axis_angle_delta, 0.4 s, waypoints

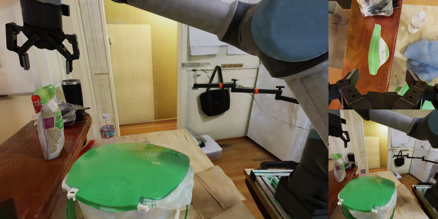R 802 -91 427, 23 -17 -96, -95 -26 -18, 85. Camera 536 385 476, -8 -93 -35, -100 9 -1

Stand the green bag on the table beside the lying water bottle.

position: 4.0 -2.6 -7.1; rotation: -0.30 0.63 -0.72 4.7
